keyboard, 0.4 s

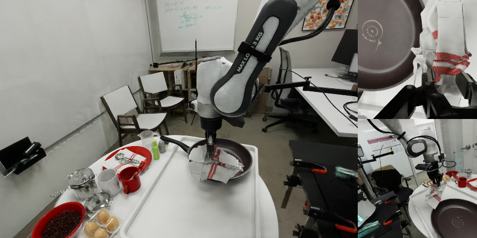R 93 420 530, 2 100 1, -18 1 -98, 37. Camera 627, -3 45 89, 100 7 0

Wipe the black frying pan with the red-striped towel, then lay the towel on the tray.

> a24 f2 s41 k2 q3 x36
